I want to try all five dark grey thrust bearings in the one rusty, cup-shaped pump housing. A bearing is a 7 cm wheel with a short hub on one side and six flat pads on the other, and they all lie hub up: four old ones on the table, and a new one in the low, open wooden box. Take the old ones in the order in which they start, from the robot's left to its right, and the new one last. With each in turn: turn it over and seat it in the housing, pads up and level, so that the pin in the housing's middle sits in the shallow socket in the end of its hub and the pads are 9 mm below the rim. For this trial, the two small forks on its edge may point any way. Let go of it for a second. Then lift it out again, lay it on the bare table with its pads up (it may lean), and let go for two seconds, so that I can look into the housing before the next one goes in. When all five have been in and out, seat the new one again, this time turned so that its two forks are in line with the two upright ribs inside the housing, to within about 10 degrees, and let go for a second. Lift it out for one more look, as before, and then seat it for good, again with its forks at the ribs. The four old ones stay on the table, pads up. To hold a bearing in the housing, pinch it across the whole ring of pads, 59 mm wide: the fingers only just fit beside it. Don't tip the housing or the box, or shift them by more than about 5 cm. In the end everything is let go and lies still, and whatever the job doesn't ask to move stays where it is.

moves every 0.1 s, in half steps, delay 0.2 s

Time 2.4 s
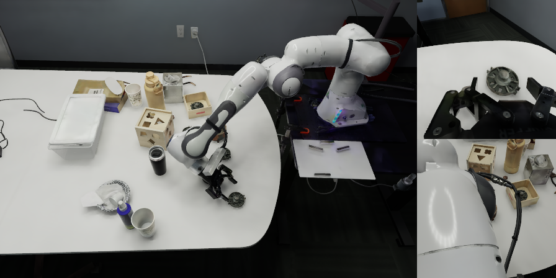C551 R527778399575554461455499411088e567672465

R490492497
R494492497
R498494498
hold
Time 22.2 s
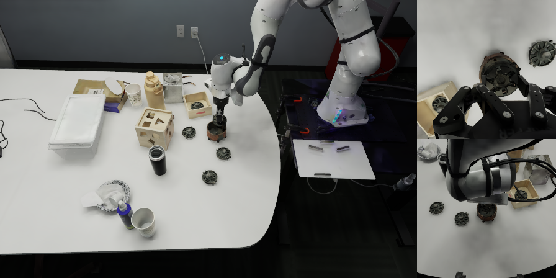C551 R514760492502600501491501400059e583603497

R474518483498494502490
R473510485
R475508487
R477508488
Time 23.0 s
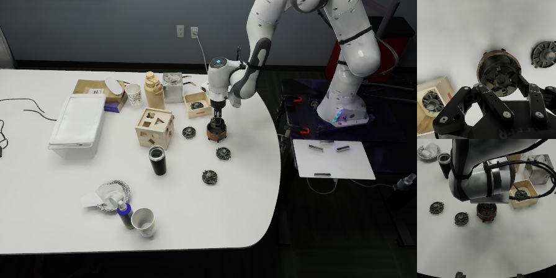C551 R511763490501600500496500400059e580607498

hold
hold
hold
hold
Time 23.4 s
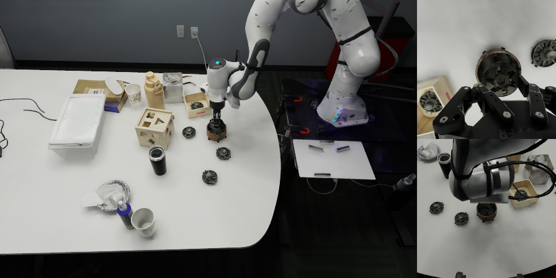C551 R511763490501600500496500400059e580608498

hold
hold
hold
R502496502
R502496502
R502496502
R502496502
R502498502
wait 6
R504504498
R502510500
R502514500
R500520502
R498524500
R496528500
R494532497
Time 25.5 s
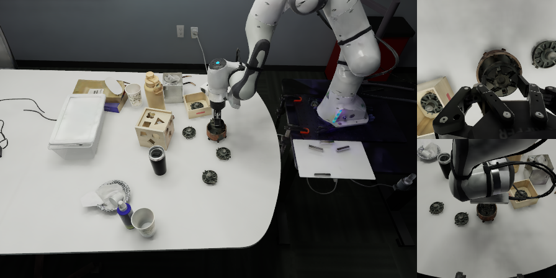C551 R512764491502600501496501400059e579608498

R490536497
R488536497
R484530496
R482526498
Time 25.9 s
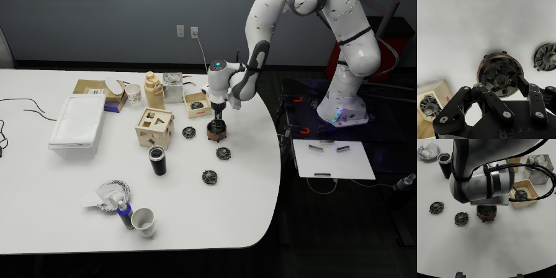C551 R513766491503600501496501400059e579609498

R480520498
R480518498
R480524498
R480530498
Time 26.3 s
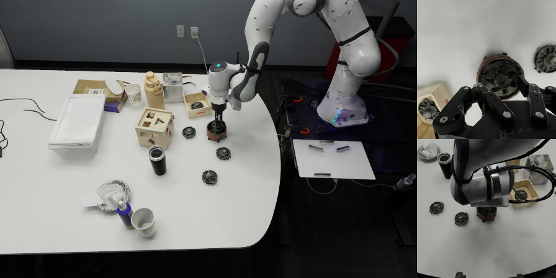C551 R513767491503600501496501400059e578610498

R482530498
R484530498
R486528499
R486524499
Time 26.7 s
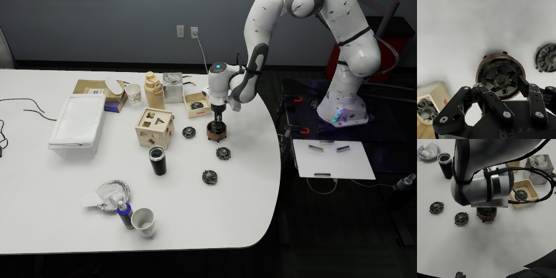C551 R513769491502600500496500400059e577611498

R486518499
R486520499
R488520499
R488524499
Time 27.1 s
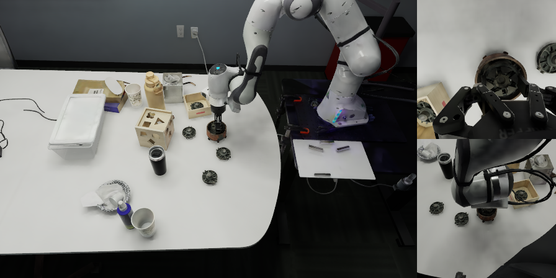C551 R512770491502600500496500400059e576612498

R488526499
R488524499
R488520501
R488516501
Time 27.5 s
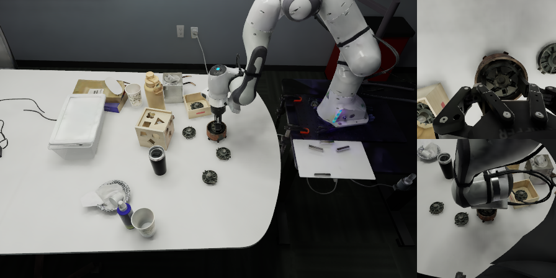C551 R512772490502600500496500400059e576613498

R488514501
R488512499
R488512499
R490512499
